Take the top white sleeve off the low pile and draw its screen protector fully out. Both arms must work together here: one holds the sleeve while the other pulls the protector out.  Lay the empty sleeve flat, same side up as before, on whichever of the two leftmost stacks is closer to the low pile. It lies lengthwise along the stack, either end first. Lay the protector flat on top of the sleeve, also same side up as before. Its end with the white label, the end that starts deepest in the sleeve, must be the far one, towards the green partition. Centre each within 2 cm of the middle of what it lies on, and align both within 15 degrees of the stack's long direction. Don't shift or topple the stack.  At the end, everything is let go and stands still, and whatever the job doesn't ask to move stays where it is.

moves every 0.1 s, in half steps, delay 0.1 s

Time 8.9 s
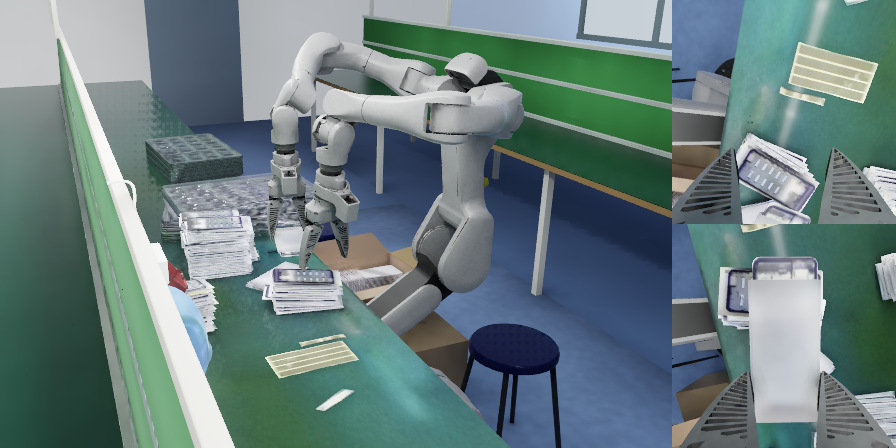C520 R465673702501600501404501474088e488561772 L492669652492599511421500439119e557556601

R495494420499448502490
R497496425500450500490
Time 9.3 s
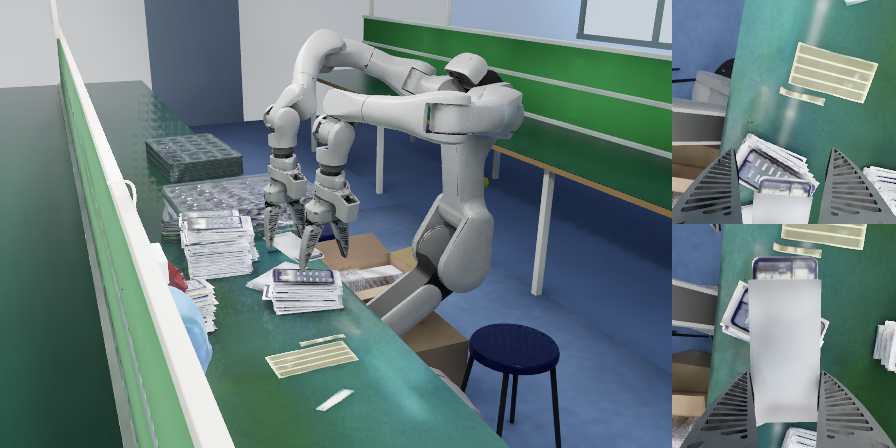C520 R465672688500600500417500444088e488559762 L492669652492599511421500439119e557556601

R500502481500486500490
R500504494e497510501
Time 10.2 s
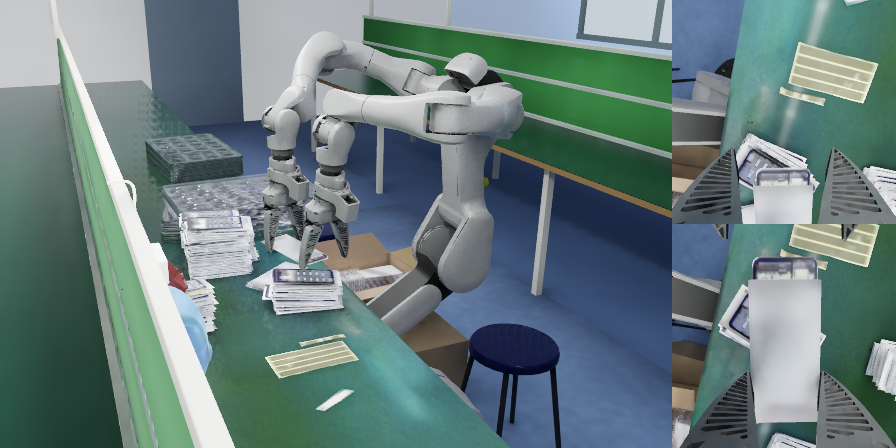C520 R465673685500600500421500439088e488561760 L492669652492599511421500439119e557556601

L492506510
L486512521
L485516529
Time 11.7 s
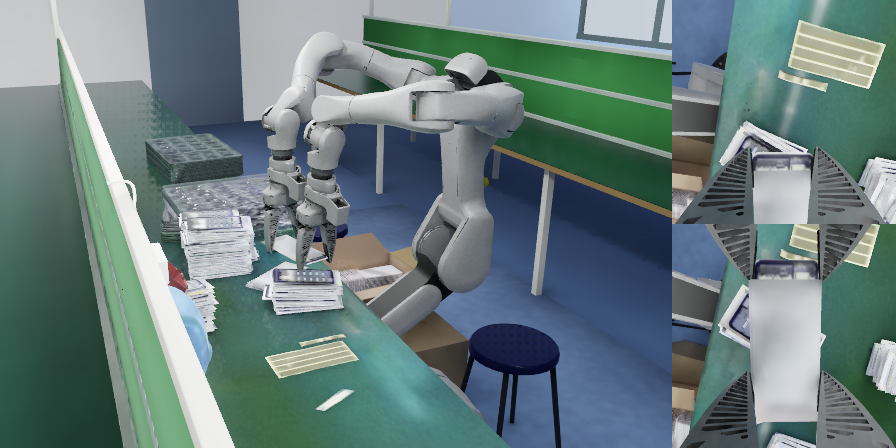C520 R465673685500600500421500439087e488561760 L486674659491599511421500439079e550551609

hold
hold
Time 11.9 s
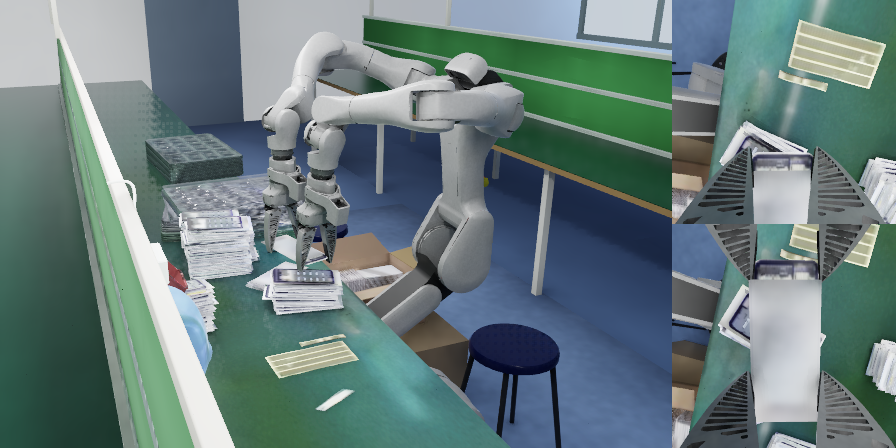C520 R465673685500600500421500439087e488561760 L486674659491599511421500439079e550551609

hold
hold
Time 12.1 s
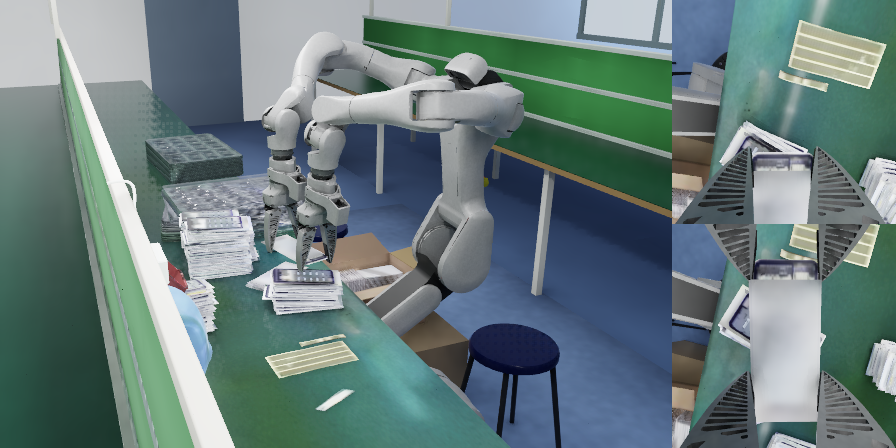C520 R465673685500600500421500439087e488561760 L486674659491599511421500439079e550551609

R495498507 L506500494
R491498514 L510500489
R485500518 L512500483e509476503
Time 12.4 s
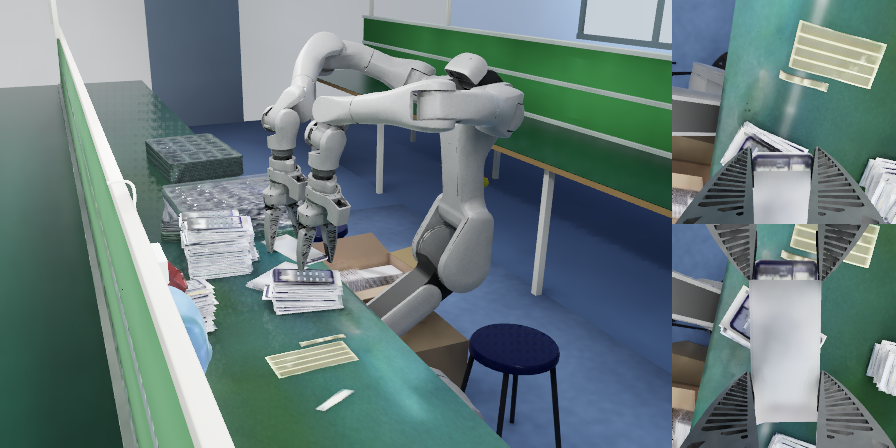C520 R465673685501600500421501439087e488561760 L486674659491599512421500439079e551551609

R481502523 L514502478e510470508
R481500518 L503490486
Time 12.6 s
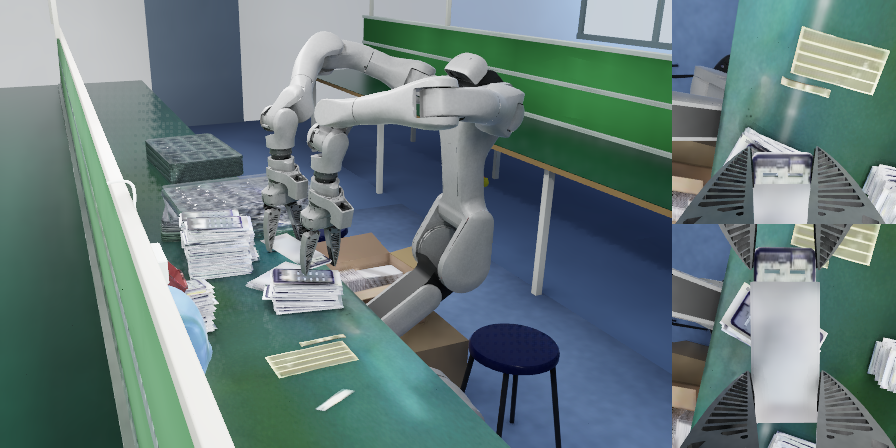C520 R464673687501600500421501439087e488561762 L489675656492599511421501439079e552549608

R482500519 L505492487
R482500521 L509496482
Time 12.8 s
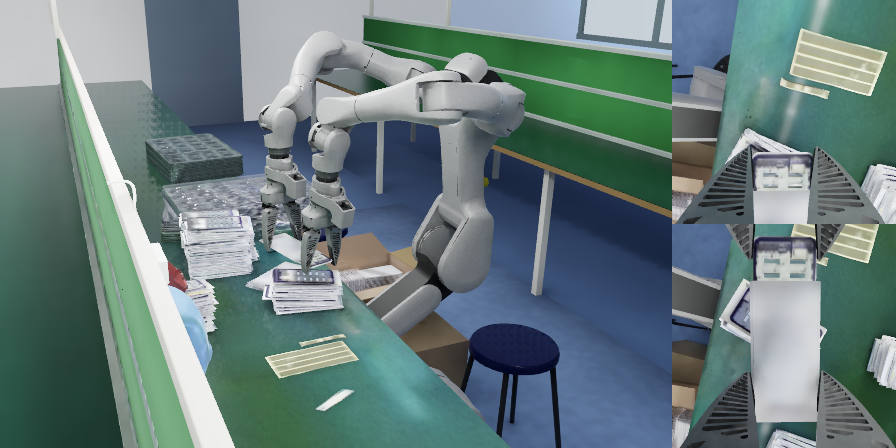C520 R463673689501600500421501439087e488560763 L489674656492599511421500439079e553547608

R482500519 L509498482e510478502
R482500519 L509500480e511476506
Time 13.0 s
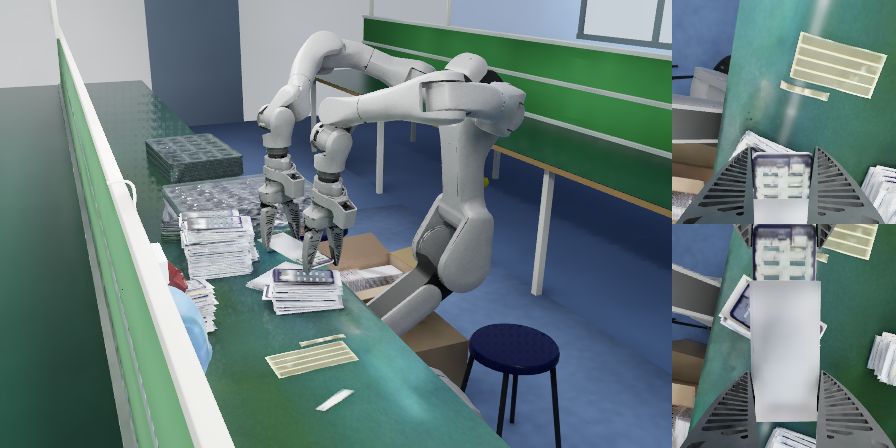C520 R461673690501600500421501439086e487560764 L491675653492599511421501439078e555546608

R482500519 L504490484
R484500520 L505492485
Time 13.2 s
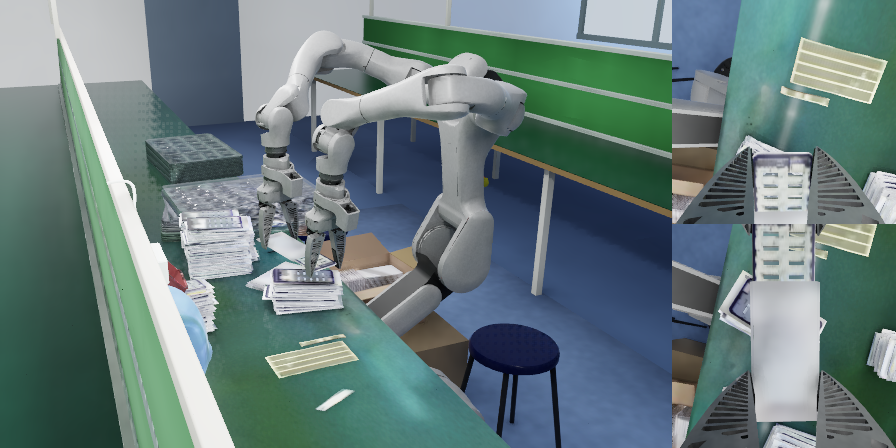C520 R461672691501600500421501439086e487560765 L492675652492599511421501439078e555544608

R481502523 L509498480
R484500520 L509498480
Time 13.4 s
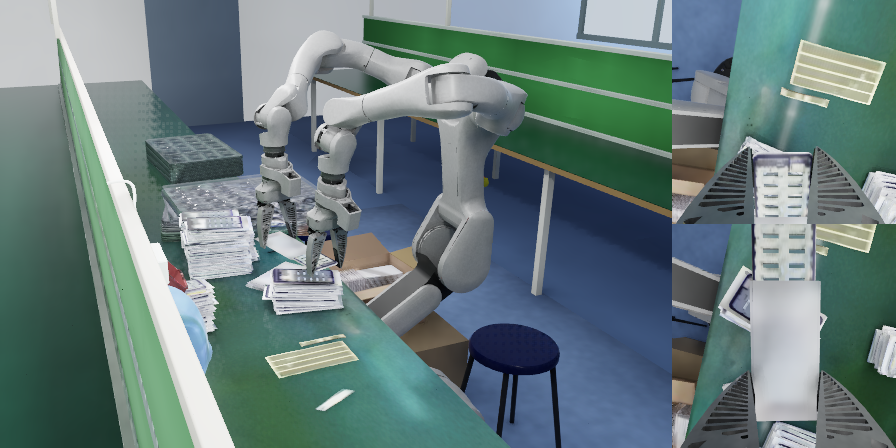C520 R459673693501600500421501439086e487560767 L493674651492599511421500439078e557544607

R484500520 L509498482e511486500
R484500520 L509498482e510484502
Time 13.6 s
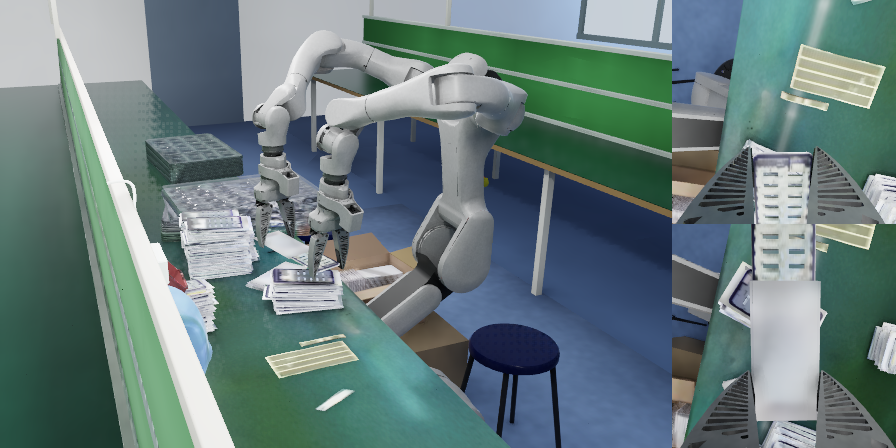C520 R458673695501600500421501439086e488560768 L495675649492599511421501439078e559543606

R484500520 L503492486
R484500522 L504494484
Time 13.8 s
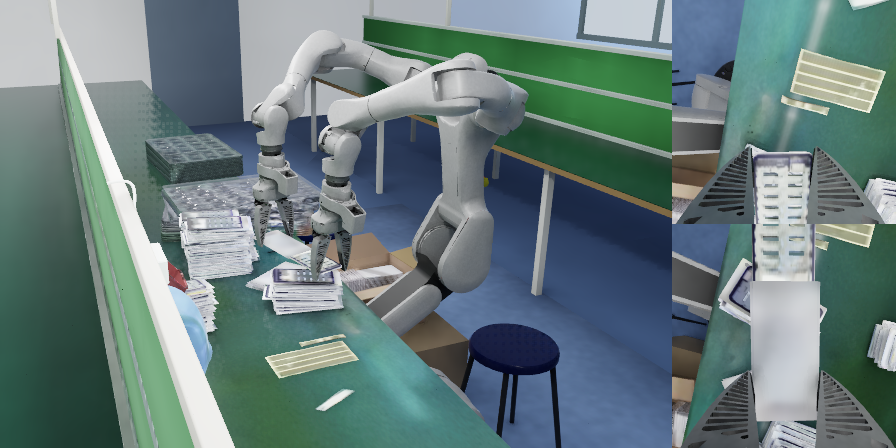C520 R457673696501600500421501439086e488560769 L496675648492599511421501439078e560542606

R483498517 L505498481
R482500519 L507498479
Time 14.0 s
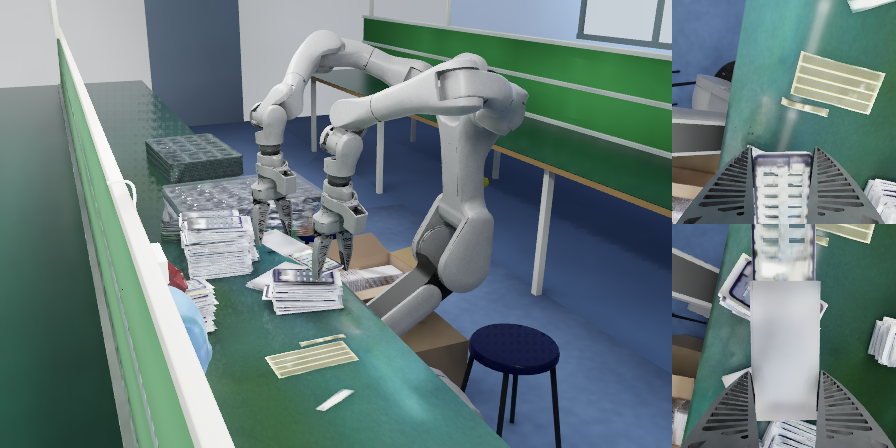C520 R455673698501600500421501439086e488560770 L497674646492599511421501439078e561542605

R484500520 L507498481
R481500523 L507498479
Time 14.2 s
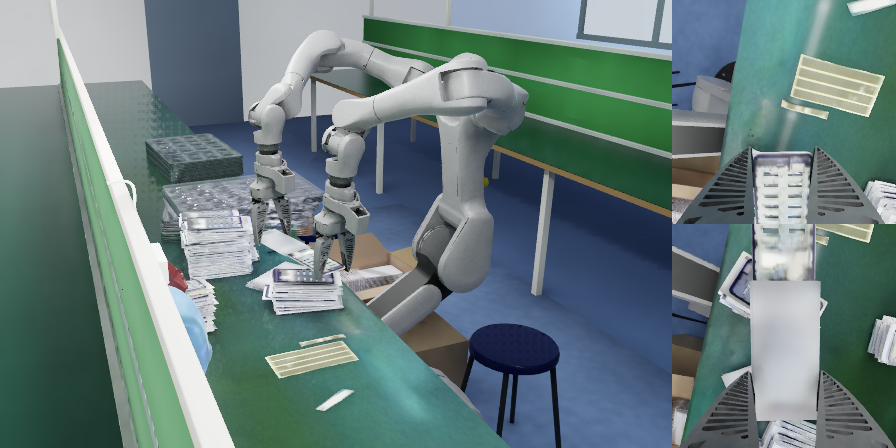C520 R455672698501600499421501439086e488560771 L497674646492599512421501439078e563542604

R478502526 L510500474e511492498
R479502524 L506500477e506492502
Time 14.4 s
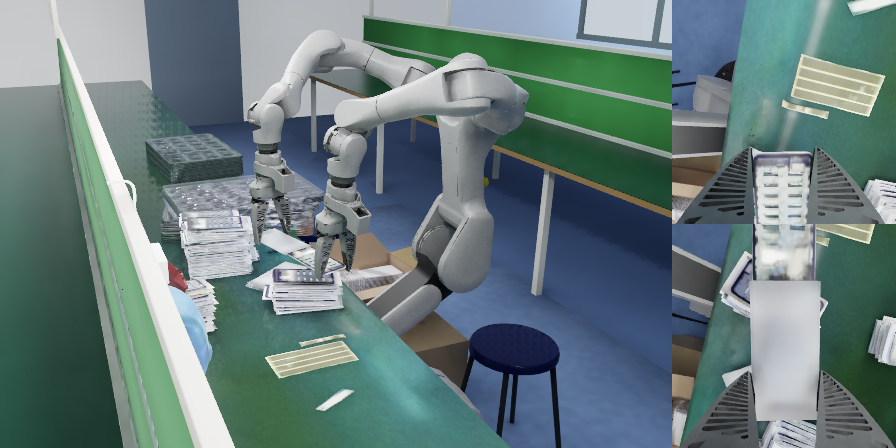C520 R454672699501600499421501438086e488560772 L499674645492599512421501439078e564541603

R489500513e503490503 L495494490
R496500505e503488499 L492496497
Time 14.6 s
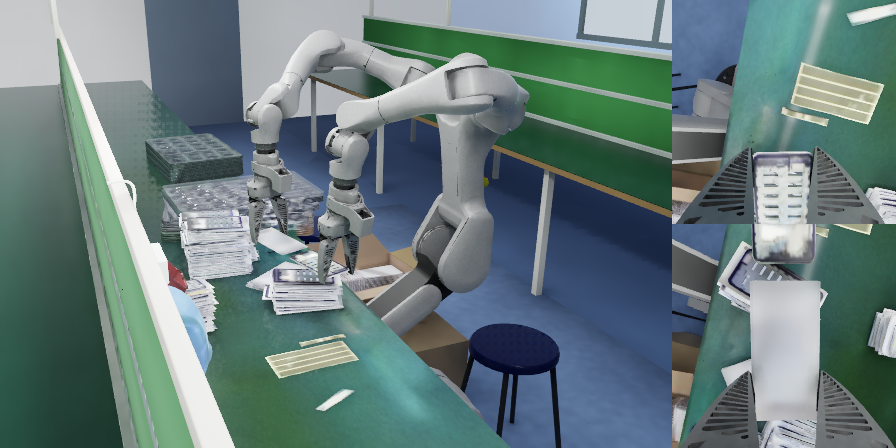C520 R452673702501600500421501439086e488560772 L500675642492599511421501439078e565541603

L494498498
L494498498
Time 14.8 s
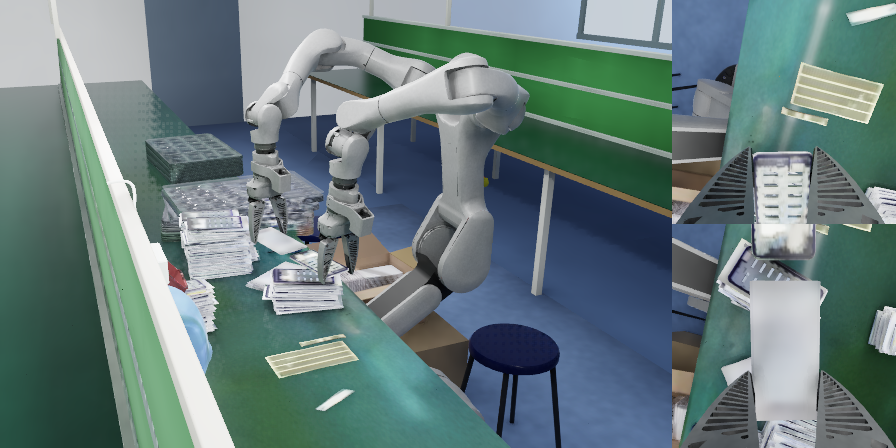C520 R452673702500600500421500439086e488559772 L500675643492599511421501439078e565540603

L492498497
L494498498
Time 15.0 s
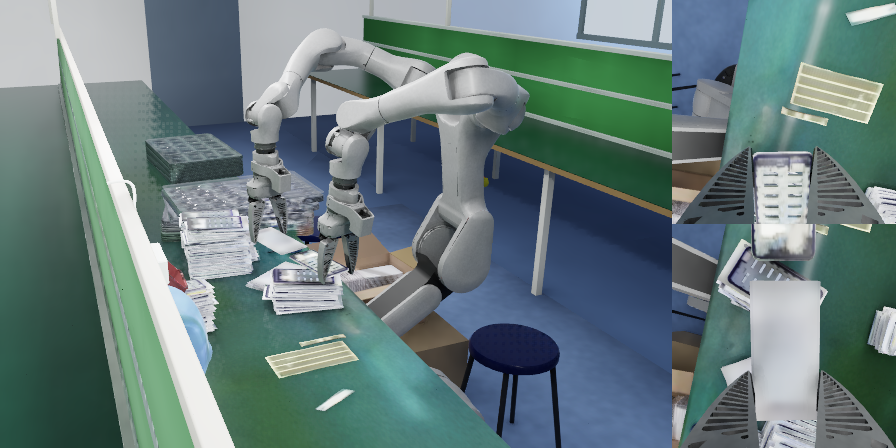C520 R452673702500600500421500439086e488559772 L499675642492599511421500439078e565541603

L496498499
hold
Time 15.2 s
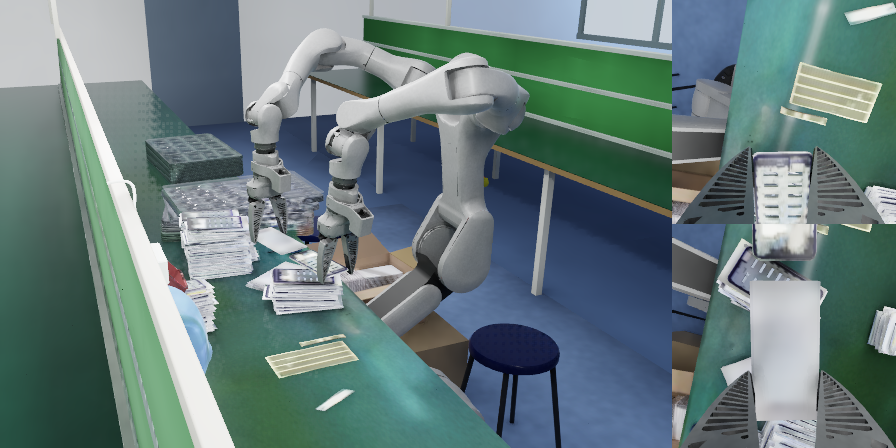C520 R452673702500600500421500439086e488559772 L499674642492599511421500439078e565540603

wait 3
R501504498500490500490 L500500500501492498490
R501510496502482501490 L500500500501482498490
